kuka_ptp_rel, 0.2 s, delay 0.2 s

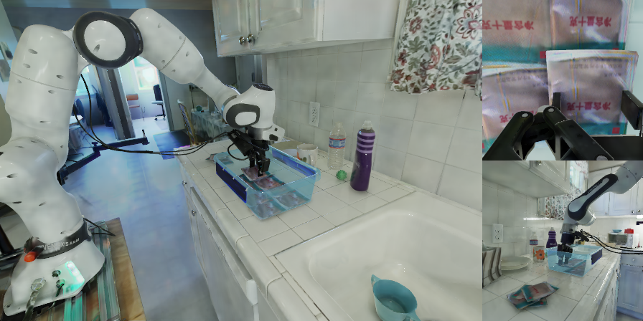R joints -13 27 12 -108 14 136 -6, 645 17 32, 4 25 -97, 10 96 25, 64. Camera 156 -695 438, 47 79 -38, 84 -53 -7

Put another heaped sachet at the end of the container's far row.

PTP_REL {A1 0.09, A2 0.08, A3 -0.08, A4 0.10, A5 0.06, A6 -0.02, A7 -0.04}
GRIP(54.6)
